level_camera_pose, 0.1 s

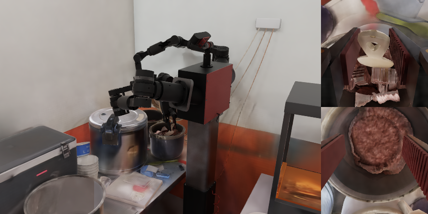R -137 746 2160, 10 99 8, 87 -13 48, 61. L 79 775 1734, 19 97 13, -85 22 -48, 31. Camera 1045, 0 34 94, 100 0 0
R466686790510599508587487548061 L520694684519597513415522452031

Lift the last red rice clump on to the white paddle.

R466687790510599508587487548062 L520693683518597513415522452000
